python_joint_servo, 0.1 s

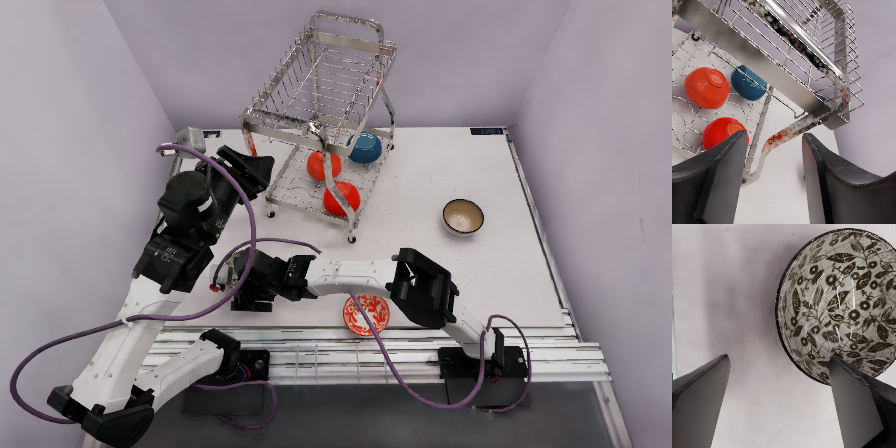R joints 74 128 101 -17 0 -22, 173 248 75, 20 68 -70, 96 0 27, 69. L joints -27 52 68 -21 -13 -41, 293 177 408, 97 -23 -8, -13 -75 65, 40. Camera -173 18 949, 52 2 -86, -1 -100 -3
right.servo_j([1.293, 2.227, 1.757, -0.304, 0.004, -0.380])
right.gripper.move(0.069)
left.servo_j([-0.470, 0.911, 1.188, -0.359, -0.233, -0.720])
left.gripper.move(0.040)

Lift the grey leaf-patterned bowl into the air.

right.servo_j([1.290, 2.233, 1.777, -0.343, 0.009, -0.389])
right.gripper.move(0.070)
